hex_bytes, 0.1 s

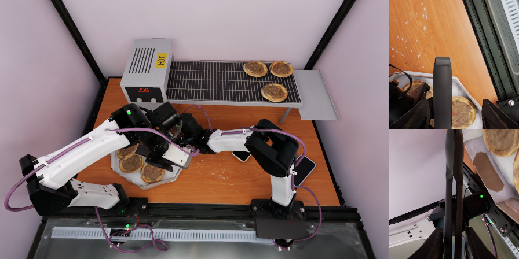R -163 704 308, -89 30 -33, 36 92 -14, 17. L -81 624 254, 32 94 -11, -38 2 -92, 45. Camera 851, -1 85 52, 100 2 0

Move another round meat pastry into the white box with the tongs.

7FF80E8157FF802809DE47F680B835803806809835
